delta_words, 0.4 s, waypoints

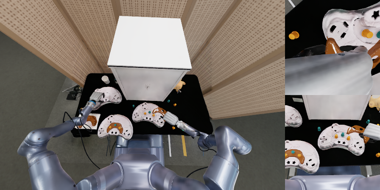R 224 799 86, -4 100 0, -83 -4 56, 32, tips 6 100 111, -7 129 139, -14 88 86, -30 82 72, -47 87 67. L -378 807 275, 20 98 -3, -6 4 100, 34, tips -14 105 116, -4 133 140, 8 84 88, 24 83 75, 41 91 65. Camera 901, 2 93 37, 100 -2 0

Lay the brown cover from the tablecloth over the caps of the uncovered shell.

R left 56 down 6 away 11 tipaway 1 ccw 11 close 32t500500501i500500500 L tipaway 0 open 6t500500500i500500500
